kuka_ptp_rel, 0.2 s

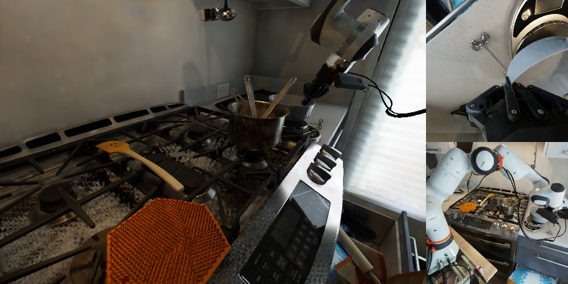R joints -17 44 -17 -90 54 147 -60, 680 -378 103, 45 3 -89, 15 98 11, 6. Camera 173 402 326, 75 -48 -45, -53 -85 4

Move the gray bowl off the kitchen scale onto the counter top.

PTP_REL {A1 -0.09, A2 -0.10, A3 0.03, A4 0.07, A5 -0.09, A6 -0.13, A7 0.07}
GRIP(0.1)
